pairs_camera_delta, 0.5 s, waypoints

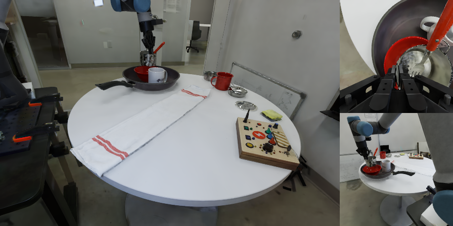R -106 -348 980, 14 88 45, -34 47 -82, 5. Camera 361, 6 -86 -51

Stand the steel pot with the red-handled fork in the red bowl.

position x=-5 y=+63 z=+38 rotation rx=+0.0 ry=+0.0 rz=+0.1 grip=-5
